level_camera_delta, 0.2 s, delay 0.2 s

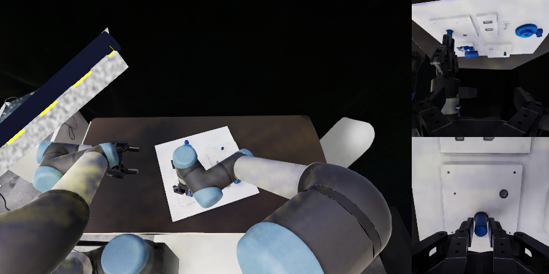R -72 881 343, 0 100 0, 95 0 31, 20. L -267 734 409, 90 42 13, -15 0 99, 85. Camera 934, -1 82 57, 100 1 0

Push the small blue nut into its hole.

R500489500500500500509 L500500500500500500501
